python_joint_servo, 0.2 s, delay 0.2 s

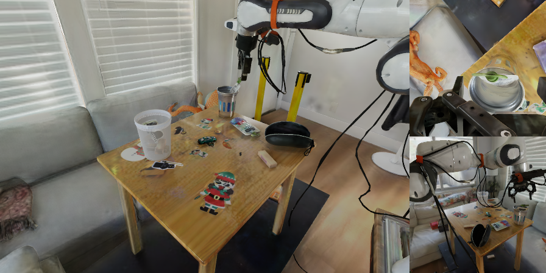R joints -7 30 -12 -59 -3 100 -52, 716 -231 191, 15 -20 -97, -58 77 -25, 87. Camera 326 588 444, 49 -70 -53, -82 -58 0
arm.servo_j([-0.125, 0.532, -0.210, -1.024, -0.051, 1.748, -0.904])
arm.gripper.move(0.087)

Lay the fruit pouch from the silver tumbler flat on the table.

arm.servo_j([-0.150, 0.581, -0.198, -0.938, -0.024, 1.723, -0.932])
arm.gripper.move(0.088)
